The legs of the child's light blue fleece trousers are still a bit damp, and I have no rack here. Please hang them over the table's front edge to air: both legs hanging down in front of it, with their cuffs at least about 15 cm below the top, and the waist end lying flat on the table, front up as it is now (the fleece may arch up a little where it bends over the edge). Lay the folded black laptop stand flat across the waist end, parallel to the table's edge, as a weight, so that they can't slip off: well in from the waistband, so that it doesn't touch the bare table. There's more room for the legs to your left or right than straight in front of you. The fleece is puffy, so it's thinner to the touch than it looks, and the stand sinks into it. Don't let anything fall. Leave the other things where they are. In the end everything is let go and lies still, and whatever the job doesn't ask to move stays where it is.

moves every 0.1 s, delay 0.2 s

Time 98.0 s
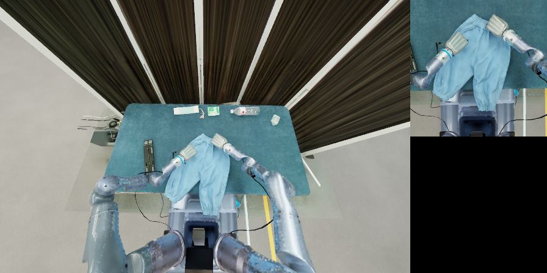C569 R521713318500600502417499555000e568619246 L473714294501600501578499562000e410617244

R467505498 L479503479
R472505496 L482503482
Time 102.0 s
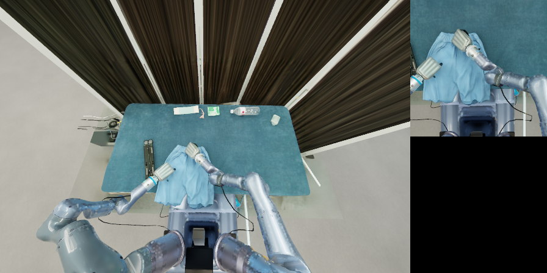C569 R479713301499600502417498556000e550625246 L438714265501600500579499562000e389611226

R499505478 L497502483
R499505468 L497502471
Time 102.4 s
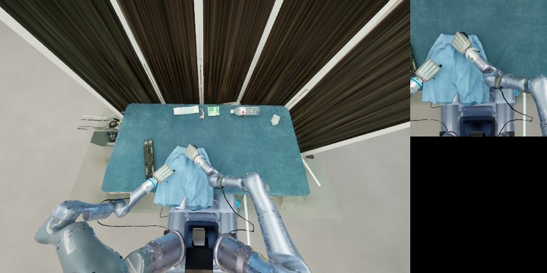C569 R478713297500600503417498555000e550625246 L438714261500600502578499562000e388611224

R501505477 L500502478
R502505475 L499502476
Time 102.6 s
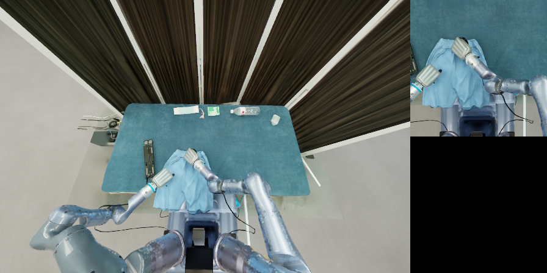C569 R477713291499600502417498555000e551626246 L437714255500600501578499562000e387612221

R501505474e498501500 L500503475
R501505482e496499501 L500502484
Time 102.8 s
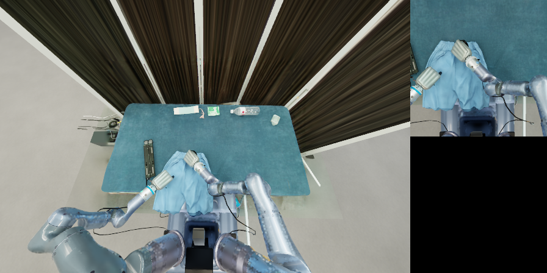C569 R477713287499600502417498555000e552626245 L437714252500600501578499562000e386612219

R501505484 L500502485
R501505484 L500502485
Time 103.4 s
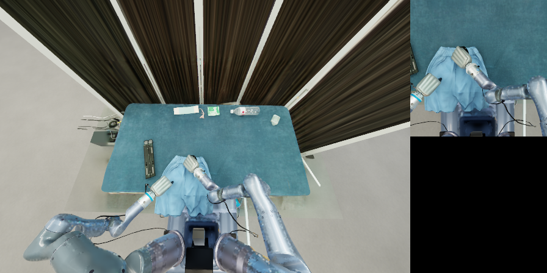C569 R477713280499600502417498555000e551627245 L437714245501600501578499562000e385613215

R502494494 L499491496
R501495497 L499492500
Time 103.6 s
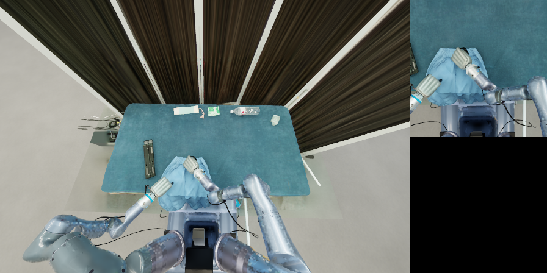C569 R477713279499600502417498555000e551627245 L437714243500600501578499562000e384613214

R501497502 L501495503
R500498501 L502497503
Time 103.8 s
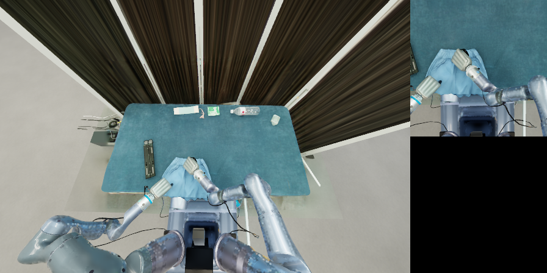C569 R478712277500600500416500555000e551626245 L437713241500600499579501562000e384611214

R500499501 L501498503
L501498503
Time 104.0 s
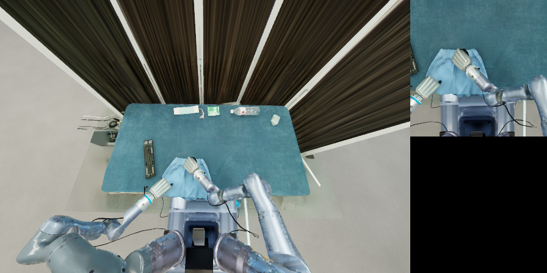C569 R478712277500600500416500555000e552626246 L437713241500600499579501562000e384611214

R500499502 L501497504
L502498503
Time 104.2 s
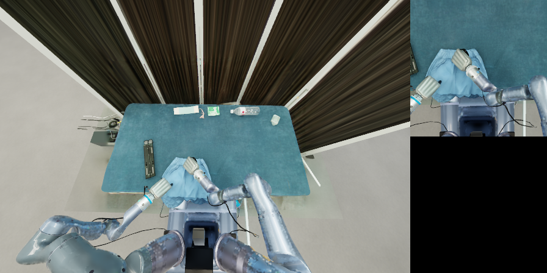C569 R478712277500600500416500555000e552626246 L437713241500600499578501562000e384611214

L501499502
hold
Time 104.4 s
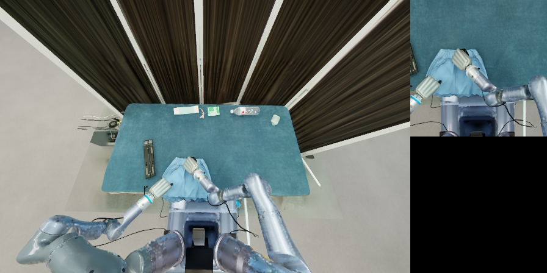C569 R478712277500600500416500555000e552626246 L437712242500600499578501562000e384611214

hold
hold
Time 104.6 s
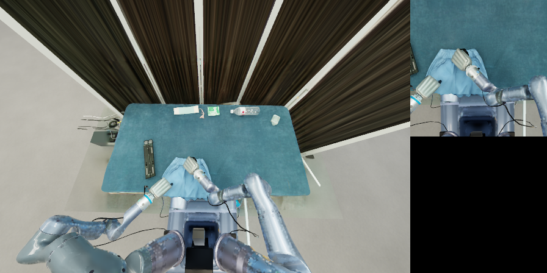C569 R478712277500600500417500555000e552626246 L437712242500600499578500562000e384611214

hold
R501495500500500500514 L498488502501500500514
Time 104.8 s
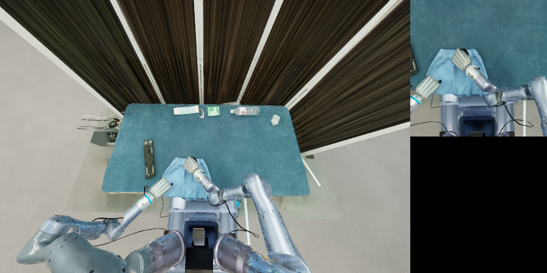C569 R478712277500600500417500555000e552626246 L437712242500600500578500562000e384611214

R502490500500500500506 L496477504501500500507
R504483500 L488470513499495500516
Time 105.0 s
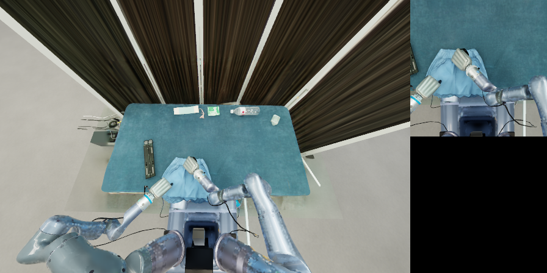C569 R478711277500600500416500555001e552625246 L437711242500600500578500562001e384610214

R506479501 L483467521498491499517
R510480502500501500511 L483475527498483498524
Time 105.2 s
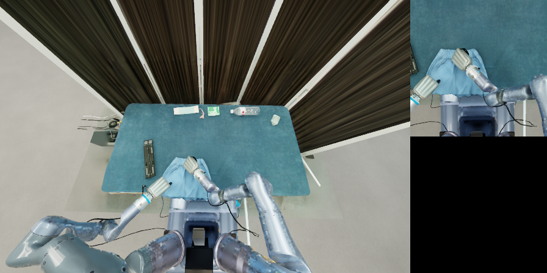C569 R478709277500600500416500555003e553624247 L436706244501600500577500563007e383605215

R514483502500501500512 L486484528497477498518
R520488502499503500514 L488490524496475497521
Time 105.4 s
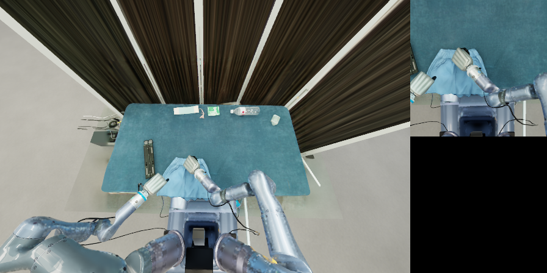C569 R480705278500600500416500555003e555620248 L432699249502600499571500570019e382599216

R525492503499505501512 L489492522497475496515
R526495502499506501515 L490494521497474495518
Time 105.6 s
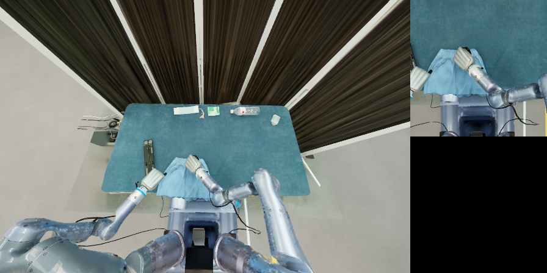C569 R482701278500600500417500556008e557618249 L430696254504600497558500581032e381597215

R526496501499507501512 L491495521497474495514
R526497501499507501514 L491496519498474495516
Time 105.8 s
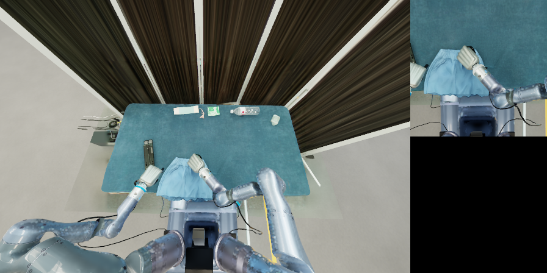C569 R487699279499600500419499559016e561616249 L428695259507600496543500590043e381597215

R527497502499507501511 L491496518498474495512
R526497502499508502513 L491497517499475495513
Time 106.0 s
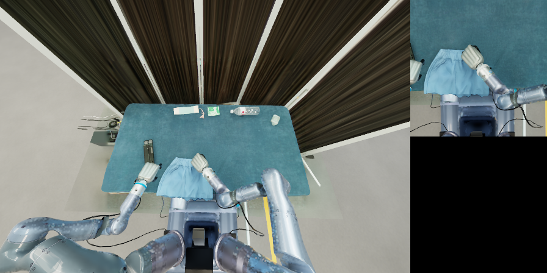C569 R492699279498600499422499563023e565616249 L426694264511599496525501597053e382599216

R526498502499508502510 L491498516500475495510
R526499501499508501513 L490499514500475494511
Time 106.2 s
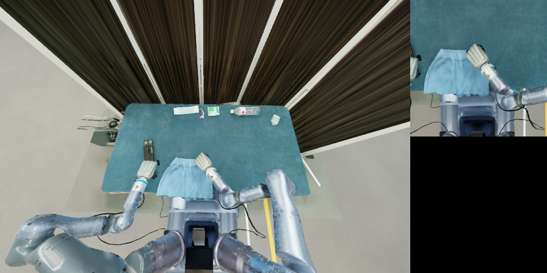C569 R498698280497600499426498567030e568616248 L424693267516599498507501600061e383603217

R527498501500508501511 L490499513500475494509
R526497501500507502513 L490500511501475495509
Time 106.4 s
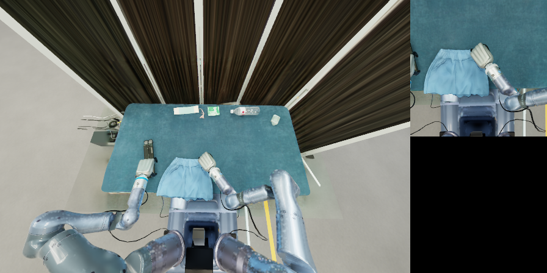C569 R503697280495600498430498571036e572616246 L422693271519598501488501599067e385608219

R526498501499507502510 L489500510501475496507
R526497501499507501513 L489501508501475496507
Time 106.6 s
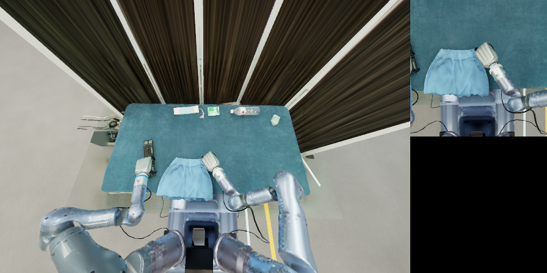C569 R508696281494600499434497575042e575615245 L420692273523597505471502596072e387612220

R526496501500507501511 L489501507502474495505
R526496502500507501513 L489501505503474495506
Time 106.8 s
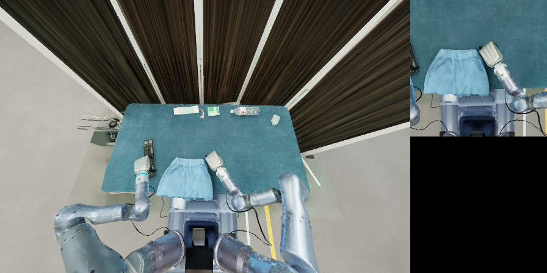C569 R513696281492600498438497578048e579615243 L417693275524596510454502589075e390617221

R526497501499507501510 L489501505503475496506
R526496501499507502513 L489502505503475497506
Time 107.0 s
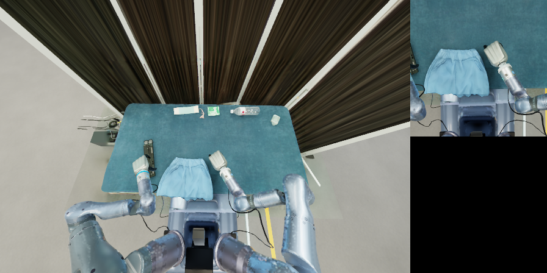C569 R518695281491600499442496581055e582614242 L415693277525595517438503578077e393622223

R526496501500507502511 L489502505503475497505
R527496501500507501512 L489502505504475497505
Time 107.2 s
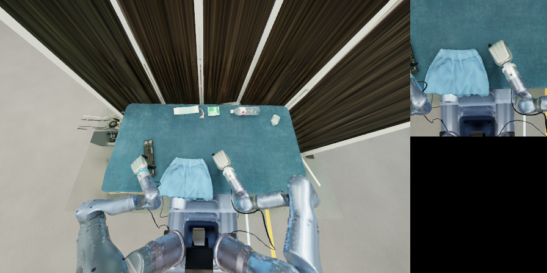C569 R523694282490600499446496584061e585613240 L413693278524594524425503566080e397627224

R526496501500507501510e511492494 L490501505504475497500
R526496502500507501512e510491494 L490502505504476498505
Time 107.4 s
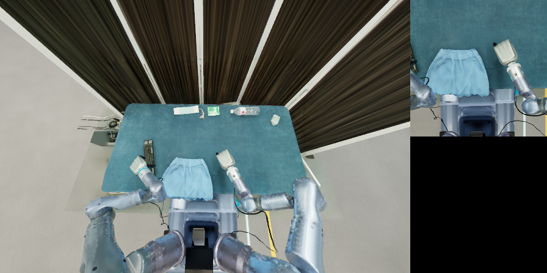C569 R529693282489599499450495587067e588611238 L410693279521593531414503551081e402631226

R526496501500507501510 L490503506504476498500
R526496501500507501512 L489504508504475498500
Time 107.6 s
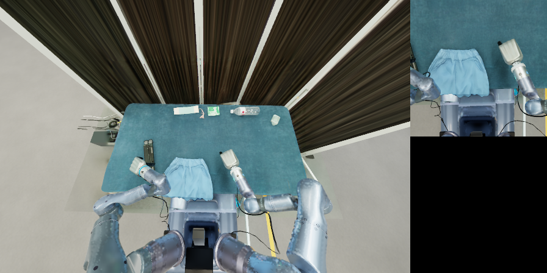C569 R534692283488599500455494589073e590610237 L408694281517591537406503534083e406633228

R526496501500507501509 L489505509505475499500
R523496501500506501510 L491508510504478500500
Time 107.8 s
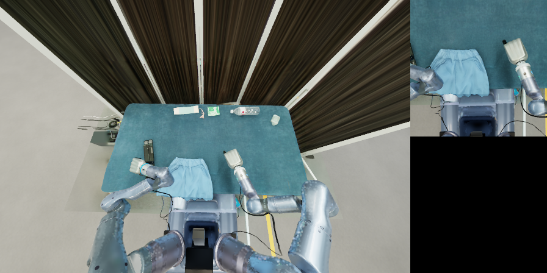C569 R539691283487599501459494591079e592608235 L405694282511590543401504517084e411635230

R521497501500505501508 L493511511503481499500e524494521
R515497500500504501507 L495510510503486499500e518492518
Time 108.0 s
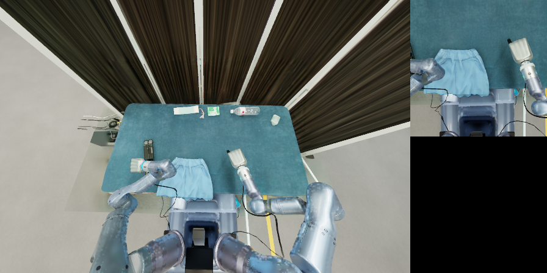C569 R544690284486599502464493593083e595607234 L403695284502588547400504499084e416636234

R511498500499503501506 L496508508501491500500
R504499499499502501505 L498504504501495500500
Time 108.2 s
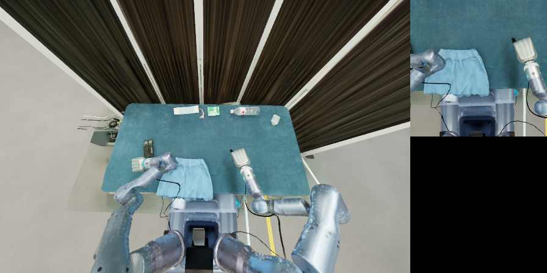C569 R548689284485599502467493594087e596605232 L401698286497587549401504486084e421635237

R502501499 L501502502
R500501498
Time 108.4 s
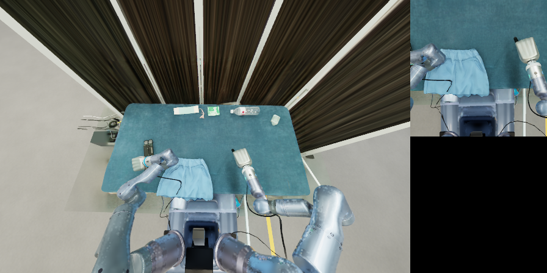C569 R549689284485599502469493595088e597604232 L400699288494586550402504480084e424634240

hold
hold
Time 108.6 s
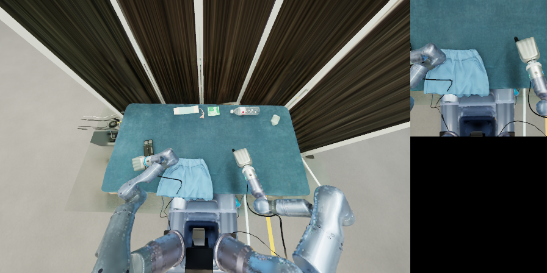C569 R550689284485599502469493595088e597604232 L400699288493586550402504479084e424634240

hold
hold
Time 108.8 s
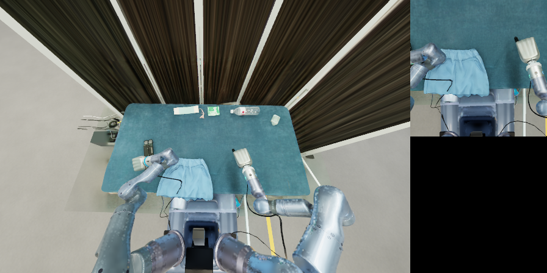C569 R550689284485599502469493595088e597604232 L400699288493586550402504479084e424634240

hold
hold
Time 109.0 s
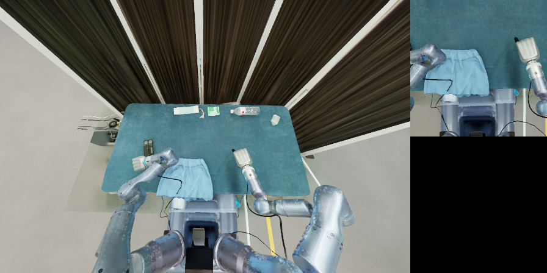C569 R550689284485599502469493595088e597604232 L400699288493586550402505479084e424634240

hold
hold
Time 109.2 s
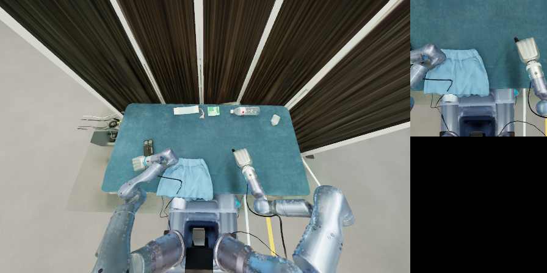C569 R550689284485599502469493595088e597604232 L400699288493586550402505479084e424634240

hold
hold
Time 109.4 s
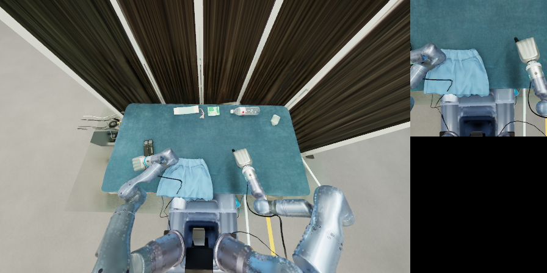C569 R550689284485599502469493595088e597604231 L400699288493586550402505479084e425634240

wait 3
L500509500
L500517500
L501515500
L500512501
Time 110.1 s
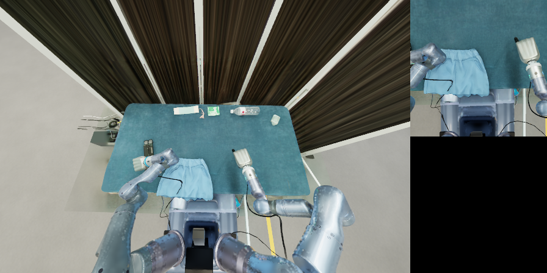C569 R550689284485599502469493595088e597604231 L400702288493586550402505479084e425634240

L499510501
L500509501e503497504
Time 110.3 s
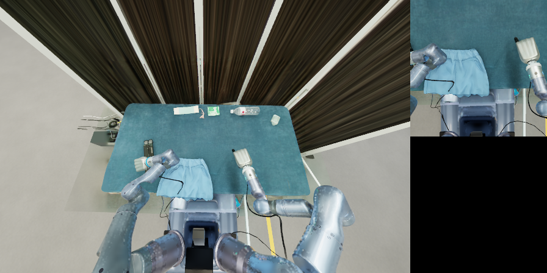C569 R550689284485599502469493595089e597604231 L401705287494586550402505479084e427635239

L500507501e502496505
L499505501
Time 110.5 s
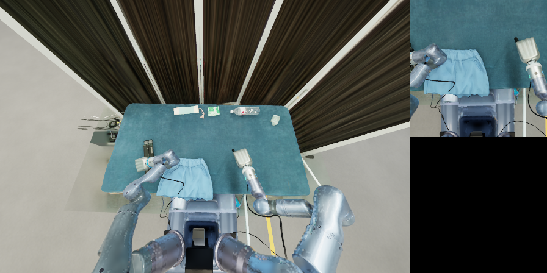C569 R550689284485599502469493595089e597604231 L401707287494586550402505479084e428635240

L499505501
L500506500
